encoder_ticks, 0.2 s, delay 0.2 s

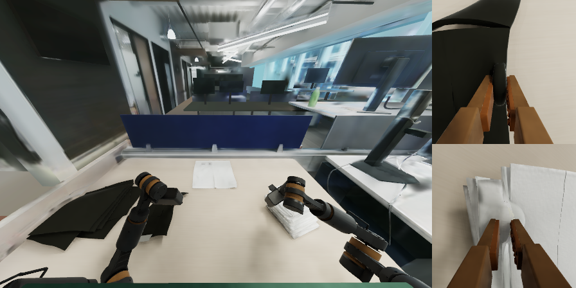R joints 142 -77 31 110 25 -118 -144, 469 -309 95, 45 -16 -88, 35 -87 34, 9. L joints -105 -109 131 -120 17 124 -28, 452 220 77, 35 -9 -93, -8 -99 7, 9. Base. Camera 49 2 637, 88 0 -47, 0 -100 0
3661,1174,2404,3298,2331,703,413,9,853,807,3542,679,2240,3460,1728,9,0,0,2048

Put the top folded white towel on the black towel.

3661,1174,2404,3298,2331,703,413,0,861,735,3627,792,2258,3396,1689,0,0,0,2048
